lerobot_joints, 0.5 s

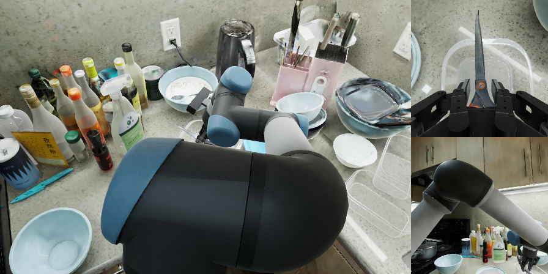R joints -215 -52 85 -129 -71 -73, 707 -230 58, 26 22 -94, 63 -78 0, 33. Camera 143 2 766, 60 -26 -76, -39 -92 0
{"j1.pos": -214.8, "j2.pos": -52.0, "j3.pos": 85.3, "j4.pos": -129.0, "j5.pos": -70.8, "j6.pos": -72.6, "grip.pos": 38}

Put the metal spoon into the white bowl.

{"j1.pos": -215.1, "j2.pos": -54.6, "j3.pos": 78.3, "j4.pos": -120.2, "j5.pos": -70.0, "j6.pos": -74.4, "grip.pos": 38}
